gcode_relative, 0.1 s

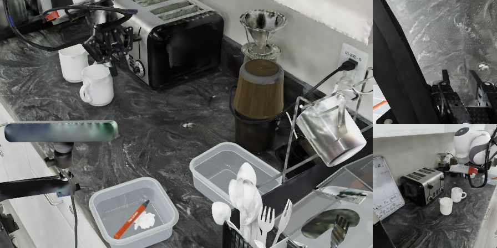R 550 -102 151, 5 -44 -90, 98 18 -4, 31. Camera 91 -1063 761, 45 66 -59, 83 -56 0

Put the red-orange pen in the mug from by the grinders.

G91 G1 X-4.9 Y-10.4 Z-2.0 A0.1 B0.0 C-1.8 S31.0
